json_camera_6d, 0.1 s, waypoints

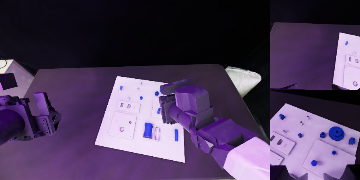R 128 91 474, -20 -20 96, 96 -25 15, 33. L -255 83 328, -6 -27 96, 100 -7 4, 74. Camera 554, 0 -52 -85
{"right": {"position": [0.128, 0.091, 0.474], "rotation": [-0.206, -0.949, -0.237, 0.958, -0.246, 0.150], "gripper": 0.033}, "left": {"position": [-0.255, 0.083, 0.328], "rotation": [-0.058, -0.961, -0.270, 0.997, -0.071, 0.040], "gripper": 0.074}}

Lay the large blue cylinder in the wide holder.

{"right": {"position": [0.127, 0.105, 0.504], "rotation": [-0.288, -0.935, -0.207, 0.926, -0.327, 0.190], "gripper": 0.033}, "left": {"position": [-0.255, 0.084, 0.328], "rotation": [-0.058, -0.962, -0.269, 0.997, -0.071, 0.040], "gripper": 0.074}}
